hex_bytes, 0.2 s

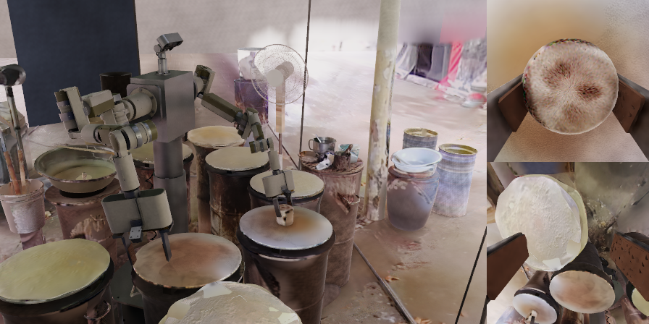R -228 578 909, 17 98 -1, -98 18 8, 83. L 177 828 1648, 21 94 -26, -79 0 -62, 64. Camera 916, 0 34 94, 100 0 0

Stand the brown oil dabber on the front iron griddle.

8008008008008008000007FE7FC81A800800800519
